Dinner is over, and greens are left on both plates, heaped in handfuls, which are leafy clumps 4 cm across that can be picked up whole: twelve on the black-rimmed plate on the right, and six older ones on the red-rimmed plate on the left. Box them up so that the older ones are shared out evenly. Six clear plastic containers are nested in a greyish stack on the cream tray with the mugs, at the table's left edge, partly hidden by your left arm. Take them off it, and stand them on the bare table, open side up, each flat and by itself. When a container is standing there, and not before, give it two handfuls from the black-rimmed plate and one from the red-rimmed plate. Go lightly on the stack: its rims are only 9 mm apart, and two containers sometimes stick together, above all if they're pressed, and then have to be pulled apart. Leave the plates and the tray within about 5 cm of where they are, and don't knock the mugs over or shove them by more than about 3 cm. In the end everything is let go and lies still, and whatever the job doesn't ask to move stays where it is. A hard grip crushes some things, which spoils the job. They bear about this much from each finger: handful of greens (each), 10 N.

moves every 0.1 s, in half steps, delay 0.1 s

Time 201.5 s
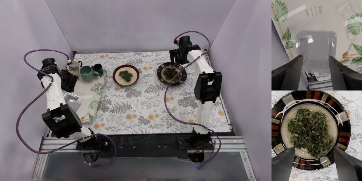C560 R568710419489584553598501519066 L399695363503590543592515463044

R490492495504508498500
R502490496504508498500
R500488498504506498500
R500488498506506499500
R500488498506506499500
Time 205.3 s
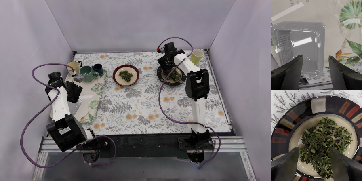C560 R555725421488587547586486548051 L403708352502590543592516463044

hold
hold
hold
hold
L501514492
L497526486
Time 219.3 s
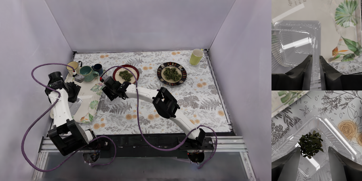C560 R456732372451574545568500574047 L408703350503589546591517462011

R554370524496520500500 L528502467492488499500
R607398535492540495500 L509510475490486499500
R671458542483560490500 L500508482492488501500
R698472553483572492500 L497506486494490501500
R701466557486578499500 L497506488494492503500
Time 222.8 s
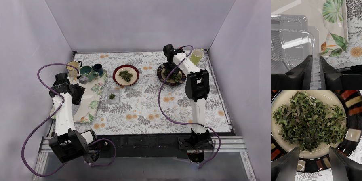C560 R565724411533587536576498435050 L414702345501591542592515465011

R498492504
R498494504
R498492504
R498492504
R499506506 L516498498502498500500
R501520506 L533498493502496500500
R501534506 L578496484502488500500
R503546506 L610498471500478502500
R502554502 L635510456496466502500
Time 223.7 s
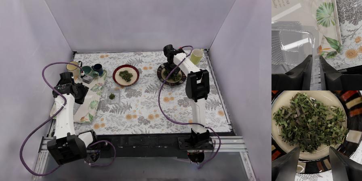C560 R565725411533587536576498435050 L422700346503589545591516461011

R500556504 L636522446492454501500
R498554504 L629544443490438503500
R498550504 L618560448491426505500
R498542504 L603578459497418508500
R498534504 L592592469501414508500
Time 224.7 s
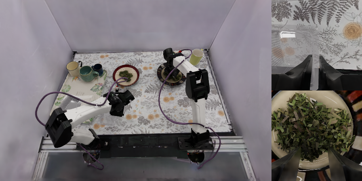C560 R565731412533587538576500435045 L468721331488593535598517491011

R500524498496498500494 L490548519514486503500
R500518498496498500494 L486530515512490505500
R498512496496498500494 L481520512511490507500
R498506496498498500494 L477514508509492509522
R498504496498498500494 L473514505509492511522
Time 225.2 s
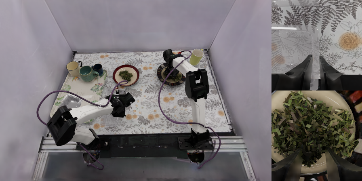C560 R566734412533587537576499435036 L470728333490592538599513496012

R498504496498498500495 L472514503507492513518
R498502496498500500495 L470514501507492513500
R498502496498500500507 L472494501505492513500
R498500496 L482472502505494509500
R498500496 L486432503503496506500
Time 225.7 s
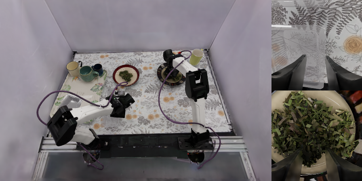C560 R566734412533587537576499435036 L468729334485591540599516499032

R498500496 L487396505
R496484498502500500500 L454388517504506500500
R496466502506500503500 L411400523502514500500
R496430504514500503500 L357434525497524506500
R493394507523500506500 L338454525493534507500
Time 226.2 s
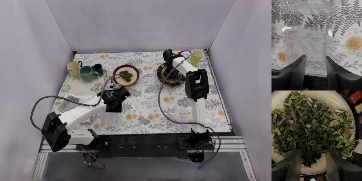C560 R566734412533587537576499435036 L461714338486589544599515502032

R481360510529492507500 L342472526491546507506
R468332515535484508500 L350484528489554507506
R448340519528460505500 L363484538492562503507
R432364517516438498500 L368482548496566500500
R412390519507420495500 L379476556502568498500
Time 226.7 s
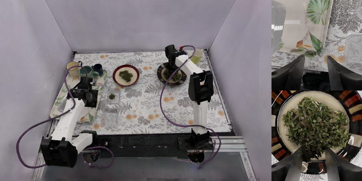C560 R564720413529583547581506441036 L425709342485591539598518496039

R404404514503412490500 L388466569508568497500
R412420511501418490500 L416480568514560497500
R423440508497426490500 L437500560516552498500
R441462504495442491500 L473514545516542498500
R456470501497456494500 L490516537516530498500
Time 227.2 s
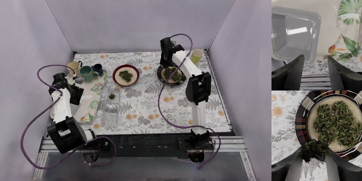C560 R550707417510582556598501482036 L404711348495593536596515475040

R470472497500472498500 L503508528514522497500
R476466497504482502500 L508504521513516495500
R477462504508488505500 L508498519511514495500
R479462506508492505500 L508496517511512493500
R479460508510494505500 L509498513509510493500
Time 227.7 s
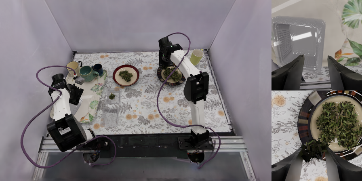C560 R548709416506585552600497495036 L403712350497592540593517468040

R479460508509494507500 L509498513509508493500
R481466506510494505500 L509498511507508495500
R486478503506496505500 L507498509504506496500
R494482503 L504498504
R498482504
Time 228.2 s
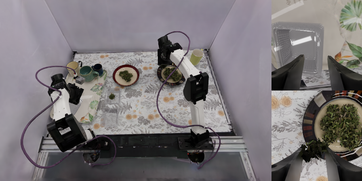C560 R546706416503584554600498498036 L404712352501590543592516465040

R500484504
R502488502
R502488502
R502488502
R502488502
R502488502
R502490502
R502490502
R502492502
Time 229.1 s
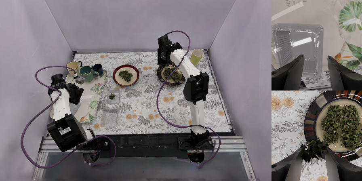C560 R545705416502584555600499498035 L404712352502590543592516464040

R500496502
hold
R500502502500500500507
hold
hold
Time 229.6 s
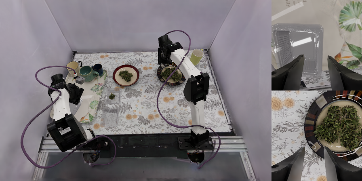C560 R545704416502583556600499498031 L404712352502590543592516464040

R500502500500500500507
hold
hold
R500504500500500500507
R500504498
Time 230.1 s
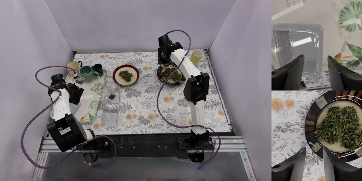C560 R545703417501583556600500498028 L404712352501590543592516464040

R500504498
R502506496498500498507
R502506496
R502506496
R504506496498502498507
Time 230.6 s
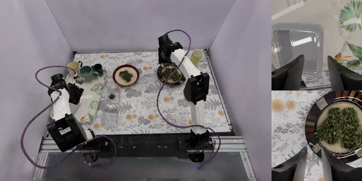C560 R545703417501582557600500498024 L404712352501590543592516464040

R504506496
R504506496
R504504496498500498507
R502502498
R502502498
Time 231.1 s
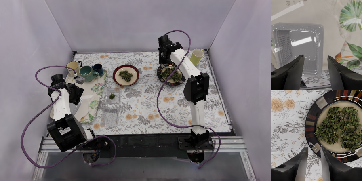C560 R545704417501583556600500498020 L404712352501590543592516464040

R502502498498500500507
hold
hold
R500502498498500500507
hold
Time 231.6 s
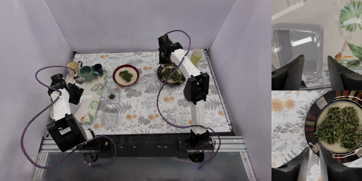C560 R545704417501583556600500498017 L404712352501590543592516464040

hold
R500500500500500500507
hold
R515506494500492500514
R532512487498484500500
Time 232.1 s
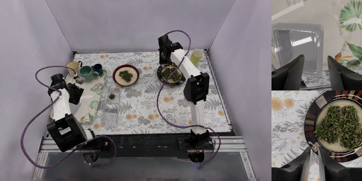C560 R546704416502583555600499498014 L404712352501590543592516464040

R572526467494460499516
R608528463496440502506
R627532463498426504519
R620532470499416506516
R576544486503424508514
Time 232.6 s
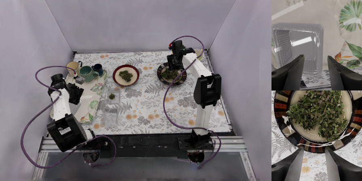C560 R563711407496589546599497516036 L404712352501590543592516464040

R541562494503436508505
R506564501505456509500
R491554511507470509500
R482534516507480509500
R484520518507488509500
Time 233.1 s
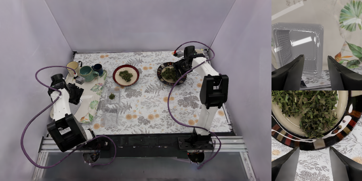C560 R576720403481589541589498545051 L404712352501590543592516464040

R487518513503492508500
R489520507501494508500
R489522505499494508500
R490522503499496508500
R492520503497496508500
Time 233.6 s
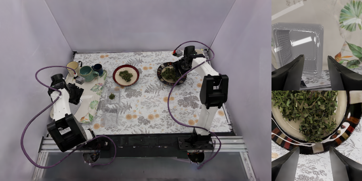C560 R575720405479588543588497548051 L404712352501590543592516464040

R494520499497498506500
R498516500
R502510500
R504504500
hold
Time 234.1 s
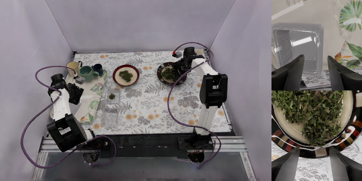C560 R574722405475587542587501549051 L404712352501590543592516464040

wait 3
R502516500
R506532501
R506550501
R508558503
R506554505
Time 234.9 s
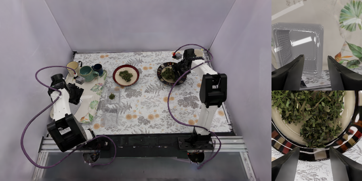C560 R574726405476587542587501549051 L404712352501590543592516464040

R501546508
R501536508
R499530510
R499520508
R500518500
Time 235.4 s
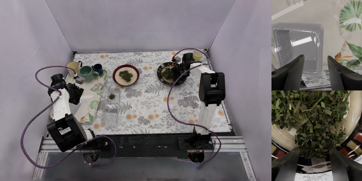C560 R575734405476587542587501549051 L404712352501590543592516464040

R501516494496500498495
R501514492494500497495
R501514490494500497494
R501514490494500497494
R501512490494502499494
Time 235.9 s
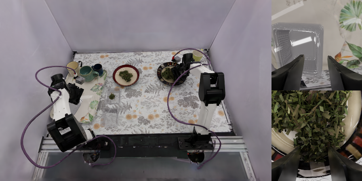C560 R575735407475586544587500549045 L404712352501590543592516464040

R501512490494502499494
R501510490494502499494
R501510488494502499494
R501508488494502499494
R501508488494502499494
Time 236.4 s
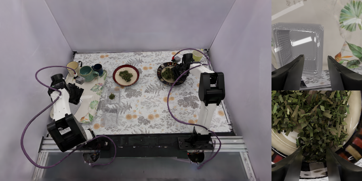C560 R575736407475586544587500550037 L404712352501590543592516464040

R501508488494502499495
R501508488494502499495
R501506490494502499507
R501506492
R501504492
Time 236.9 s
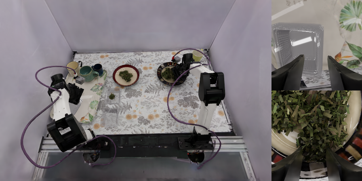C560 R575736407475586544587500550037 L404712352501590543592516464040

R501504492
R500486496500500500500
R500468500506500501500
R500428504516500500500
R499388508526500501500
R478348514532506501500
R457312528542510502500
R404316548538522504500
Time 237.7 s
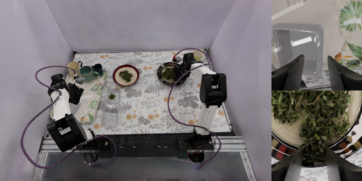C560 R575731403477587543588500547037 L404712352501590543592516464040

R355328561529530507500
R340352564521536508500
R356386553513540509500
R410428535505538509500
R447446527505532507500
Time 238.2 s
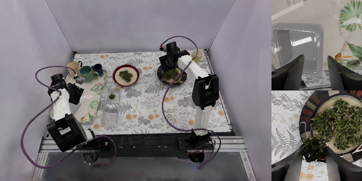C560 R548711408483585550594498535037 L404712352501590543592516464040

R479444524512522505500
R487434531519514506500
R488430535525506509500
R484430541527502509500
R481432542527500509500
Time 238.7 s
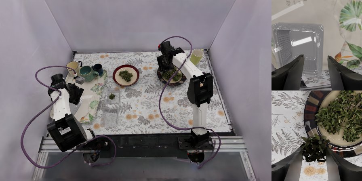C560 R546712406491589544597499523037 L404712352501590543592516464040

R481432542529498509500
R482436540527498507500
R485452531521498506500
R487456525517498506500
R490464519515498506500
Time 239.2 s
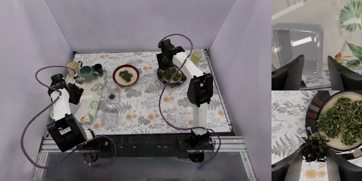C560 R545708410490586550598499522037 L404712352501590543592516464040

R495474510510498503500
R498482502506498501500
R500492498
R500500496
R502506496
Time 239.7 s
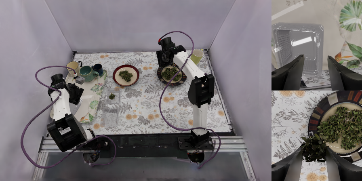C560 R544703412487583555597500522037 L404712352501590543592516464040

R502508496
R502508496
R502508496
R502508496
R502508496
R502508496
R502506496
R485510488498498500500 L499512494
R468512481498494500500 L495526487
R422516458500486502500 L496536485
R383514443504478504500 L498548484
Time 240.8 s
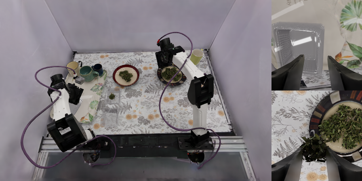C560 R541705410487584553597499525037 L403713351501590543592516465040

R352510432507474507500 L501546488
R338506431509474509500 L500542496
R338508435509476509500 L500536500506504503500
R344512437509478509500 L500532502506504503500
R346520437507480509500 L500524502504506500500
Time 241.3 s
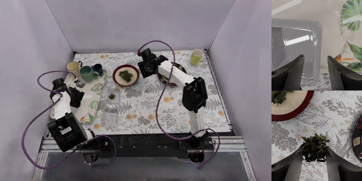C560 R512708394475582551589499546037 L403720349501591542593515467040

R344530439505480507500 L500516502504506500500
R339540441503480506500 L502514500502506500494
R335544444503480506500 L506514499502506500494
R337542443503480506500 L506516499500506500488
R337536443503478506500 L506516497500506498488
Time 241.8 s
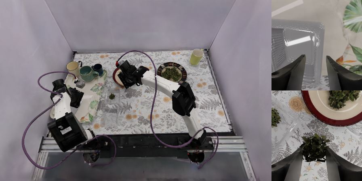C560 R481711378462579548577499563037 L402721350500590543593516467033

R362548453503482506500 L508514497500506498488
R390568460500486502500 L506508499500504498488
R442600480496496498500 L504504500502502500488
R468616499 L502500502502502500490
R489602513 L502500500500500500492
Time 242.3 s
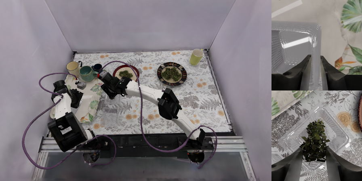C560 R457719366453577543567499574037 L403723349501590543592515465013

R494588515500506502500 L500498500500500500494
R492560517500506504500 L500482500500500500495
R492544515500506504500 L500466500500500500495
R495536514498506502514 L500440500500500500504
R499538512498506500512 L500414500
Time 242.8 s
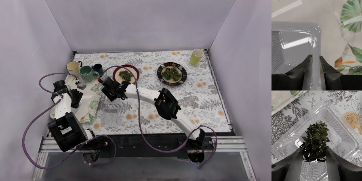C560 R456727367453577543567499574037 L403723349501590543592515465011

R501540510496506498509 L504398500
R503540510496506498500 L511396493
R503522508496506498500 L543424476
R503494506 L572450463
R505430509 L577474460494498497500
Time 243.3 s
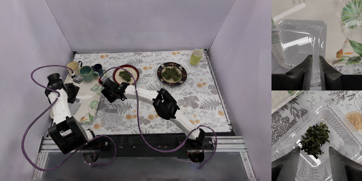C560 R456732367454578543568499574049 L404707350501589545592517464011

R505374511 L561486460494492499500
R550370523500510500500 L528502465490486499500
R603398535497518494500 L507510473488486499500
R665458541490524485500 L498508482490486501500
R688468550490528485500 L496506485492490501500
